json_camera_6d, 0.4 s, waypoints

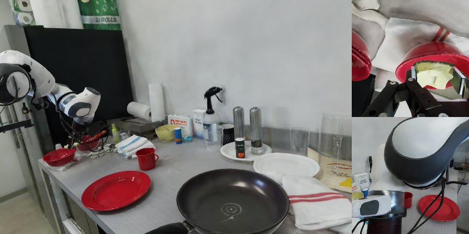R -550 151 1123, -46 81 37, -15 34 -93, 48. Camera 441, -12 -97 -23
{"arm": {"position": [-0.550, 0.151, 1.123], "rotation": [0.877, 0.479, 0.035, -0.147, 0.338, -0.930], "gripper": 0.048}}

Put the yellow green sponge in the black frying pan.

{"arm": {"position": [-0.412, 0.143, 1.016], "rotation": [0.820, 0.539, -0.193, -0.404, 0.307, -0.862], "gripper": 0.047}}
